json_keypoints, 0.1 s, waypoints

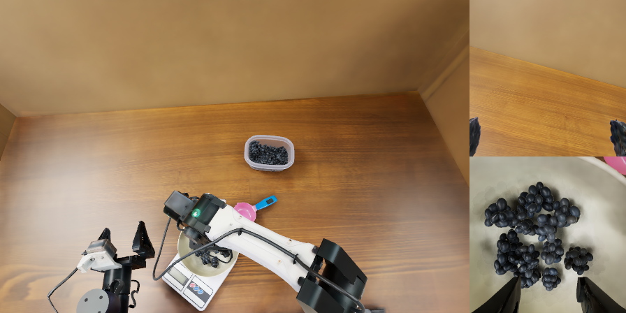R 217 48 113, 0 1 -100, -9 -100 -1, 36. L 246 259 195, 100 3 -8, 5 -97 25, 88. Camera 71 -4 865, 47 -2 -88, -7 -100 -1
{"right": {"points": [217.2, 47.8, 232.9, 219.6, 76.2, 113.0, 214.3, 20.8, 112.7]}, "left": {"points": [126.0, 254.7, 204.5, 248.4, 206.2, 208.1, 242.7, 311.1, 181.2]}}

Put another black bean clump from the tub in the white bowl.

{"right": {"points": [229.0, 50.7, 272.2, 229.9, 76.6, 151.7, 224.5, 20.5, 152.8]}, "left": {"points": [126.0, 254.6, 204.8, 248.2, 205.9, 208.6, 242.8, 310.7, 181.8]}}
